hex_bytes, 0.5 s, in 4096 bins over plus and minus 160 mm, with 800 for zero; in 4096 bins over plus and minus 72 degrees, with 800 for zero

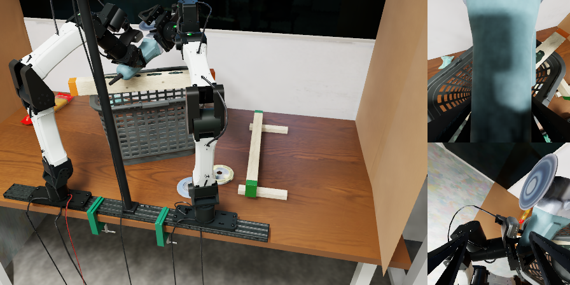R -206 334 1160, -80 2 59, 33 84 43, 94. L -269 473 1188, 40 73 56, 84 -5 -53, 56. Camera 853, 0 56 83, 100 -1 0

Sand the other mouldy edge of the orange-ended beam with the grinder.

8057FB7FD8008008000D497D7D95807F99517E8D74
